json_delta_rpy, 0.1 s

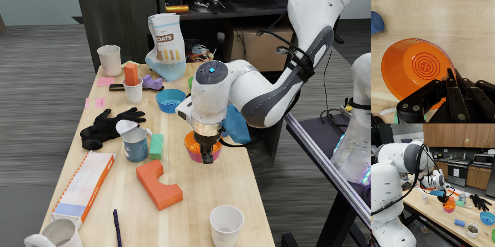R 515 -33 59, -6 -22 -97, 18 96 -23, 6. Camera 730 610 716, -19 -77 -61, -97 24 -1

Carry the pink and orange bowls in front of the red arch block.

{"arm": {"position": {"x": 0.0, "y": 0.2, "z": 0.3}, "grip": 0.00}}
